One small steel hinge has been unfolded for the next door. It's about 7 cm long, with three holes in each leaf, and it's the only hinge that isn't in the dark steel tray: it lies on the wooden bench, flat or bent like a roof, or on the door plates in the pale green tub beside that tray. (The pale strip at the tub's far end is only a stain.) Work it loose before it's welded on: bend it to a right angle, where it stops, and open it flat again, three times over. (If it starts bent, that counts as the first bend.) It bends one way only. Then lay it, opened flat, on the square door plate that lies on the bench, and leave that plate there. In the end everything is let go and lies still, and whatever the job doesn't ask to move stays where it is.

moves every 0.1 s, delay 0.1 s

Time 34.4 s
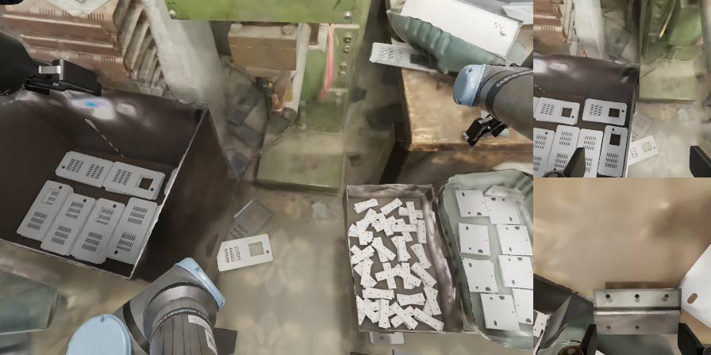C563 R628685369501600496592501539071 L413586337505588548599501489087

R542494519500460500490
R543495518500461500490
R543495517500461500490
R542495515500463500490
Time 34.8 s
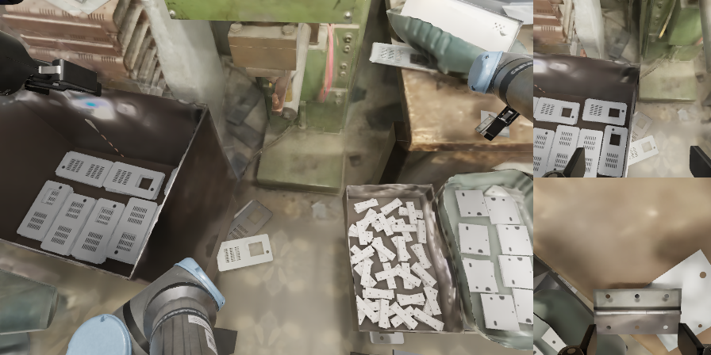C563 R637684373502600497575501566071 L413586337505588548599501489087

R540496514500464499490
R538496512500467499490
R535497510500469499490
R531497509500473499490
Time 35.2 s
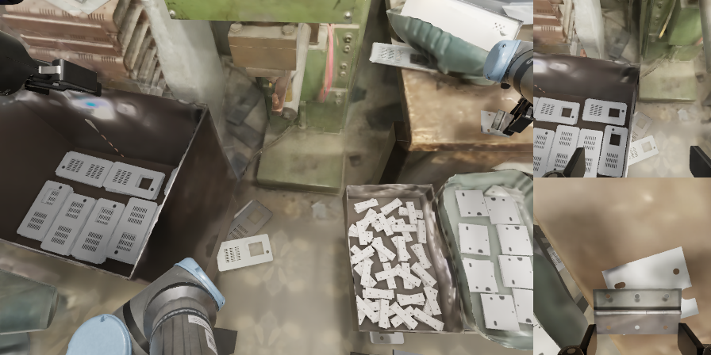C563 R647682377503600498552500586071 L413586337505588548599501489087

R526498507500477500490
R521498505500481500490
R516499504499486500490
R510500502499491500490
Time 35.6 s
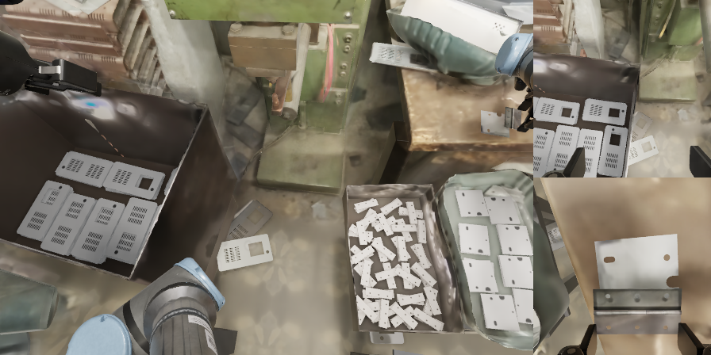C563 R654681379504600499532500595071 L413586337505588548599501489087

R506501501499495500490
R503502501
R502502500
hold
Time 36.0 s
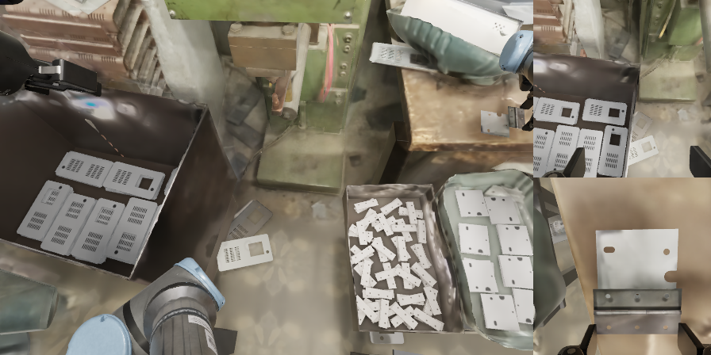C563 R655681380504600498528501596071 L413586337505588548599501489087

hold
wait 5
R491504504
R477514510
R469519513
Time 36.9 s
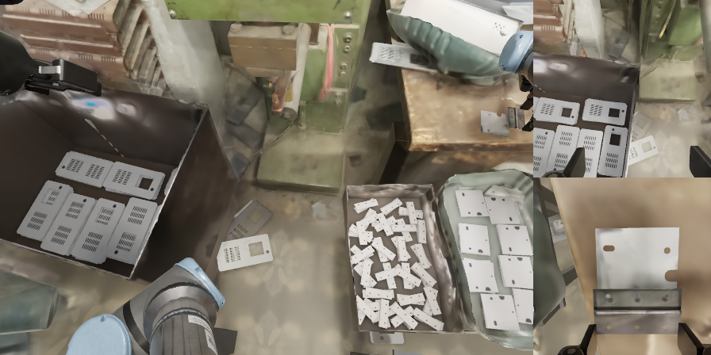C563 R655682380504600498528501596071 L413586337505588548599501489087

R472518511
R479513508
R488508504
R493504502
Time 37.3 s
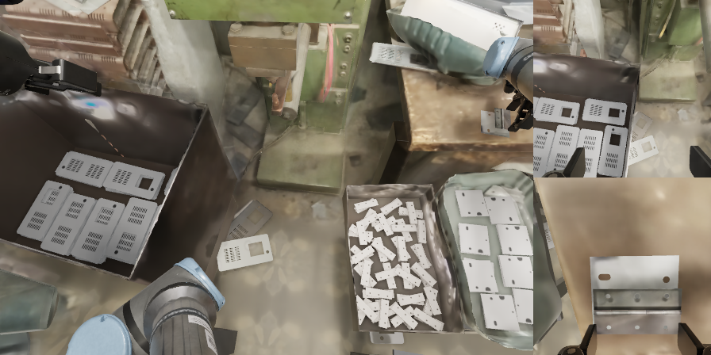C563 R649685382504600498528501596071 L413586337505588548599501489087

R497502501
hold
hold
R502499499
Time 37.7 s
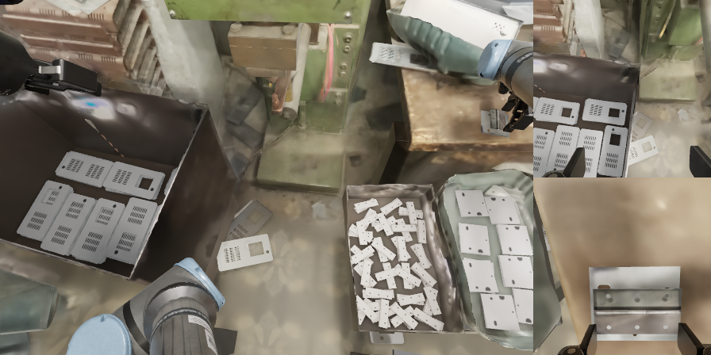C563 R647687383504600498528501596071 L413586337505588548599501489087

R502499499
R502499499
R502499499
R501499499
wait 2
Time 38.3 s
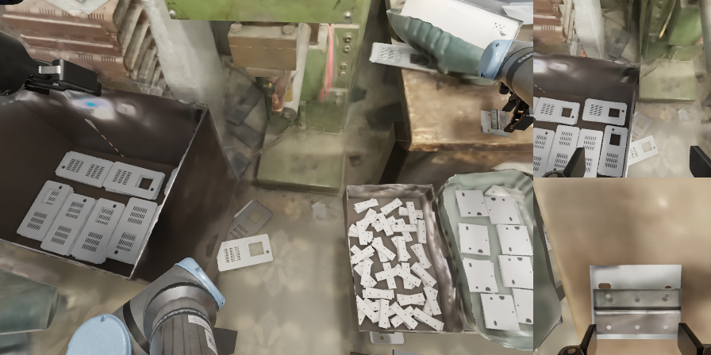C563 R648687382504600498528501596071 L413586337505588548599501489087

R500502500
R500509500
R500513500
R500512501
R499511500
R499509499
R499508499
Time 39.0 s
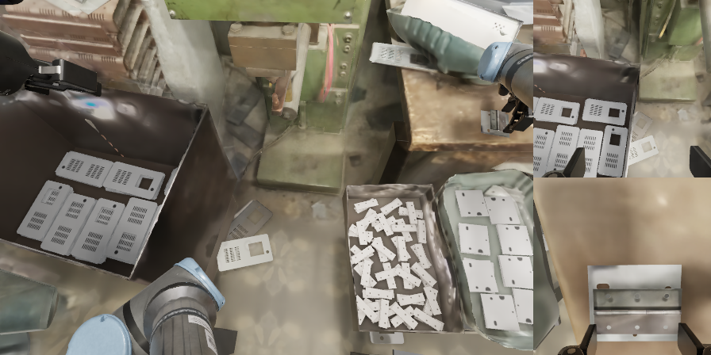C563 R648688383504600499527500596071 L413586337505588548599501489087

R499508499
R499507499
R499507499
R499507500
R499506499
R499505499
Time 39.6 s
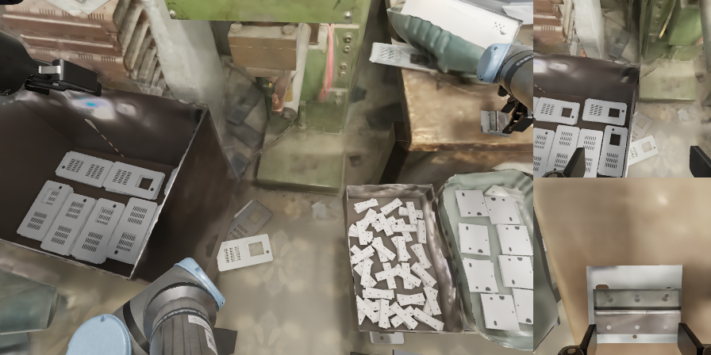C563 R648688383504600499528500596071 L413586337505588548599501489087

R499505499
R499504499
R499504499
R499504499
R499504499
R499504499
R499504499
R499504499
R499504499
R499504499
R499504499500500500517
R499504499500500500517
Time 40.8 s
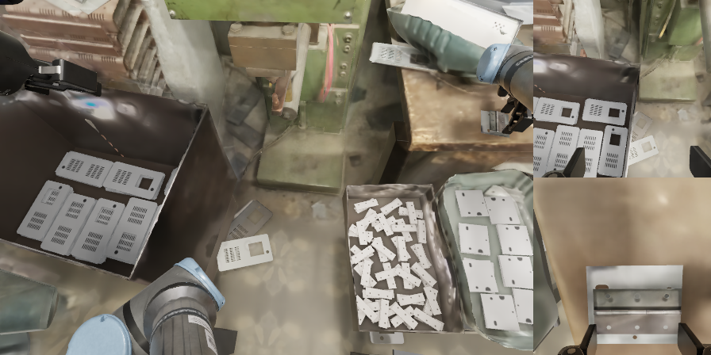C563 R648689383504600499528500596071 L413586337505588548599501489087

R499502499500500500517
R499500499500500500517
R499493498500500500517
R499487497
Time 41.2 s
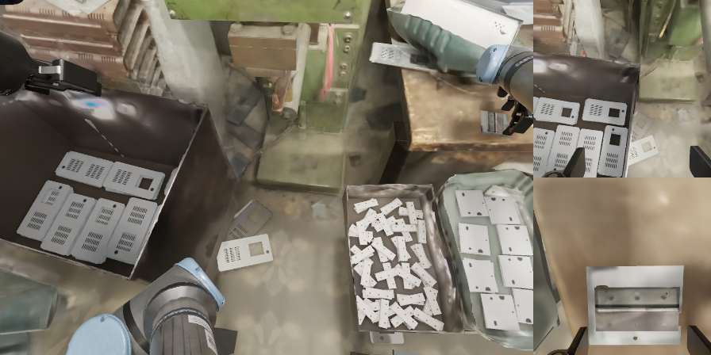C563 R648689383504600499528500596087 L413586337505588548599501489087

R499481497
R499477496500500501500
R499482497
R499481496
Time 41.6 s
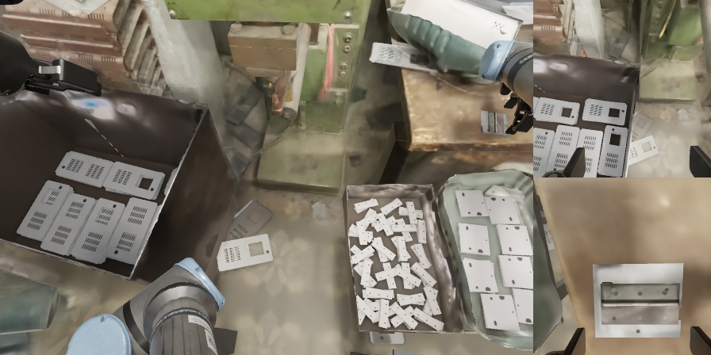C563 R648686382503600498528501596087 L413586337505588548599501489087

R499480495501500502500
R499479493
R499477492502500503500
R499482493
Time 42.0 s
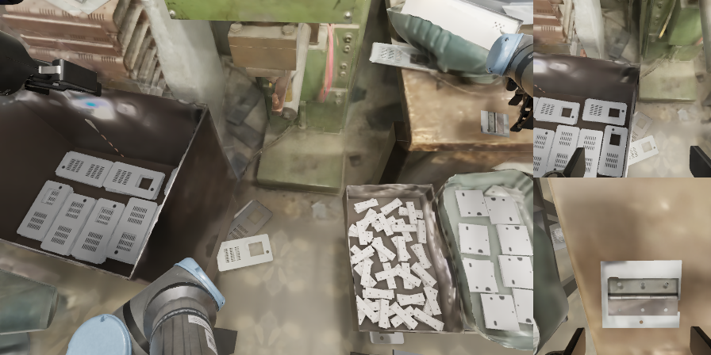C563 R648681381502600499528501596087 L413586337505588548599501489087

R499488494
R499493496
R500496498
R500498499
